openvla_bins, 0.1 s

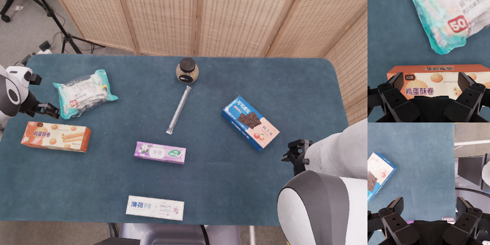R 249 134 529, -3 37 93, -11 92 -37, 85. L -503 -25 794, 0 36 93, 99 10 -4, 85. Camera 842, 0 -35 -94

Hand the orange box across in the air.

128 128 128 128 128 128 255 128 128 128 128 128 128 255
